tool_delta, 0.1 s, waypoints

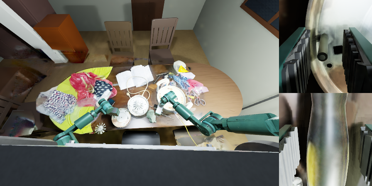R 177 895 315, 6 99 13, 42 -14 89, 38. L -260 875 256, -1 100 -1, 98 1 -19, 22. Base. Camera 916, -1 87 49, 100 1 0

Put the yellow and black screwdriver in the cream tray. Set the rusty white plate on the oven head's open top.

R501500500500500500501 L499501499499500500501
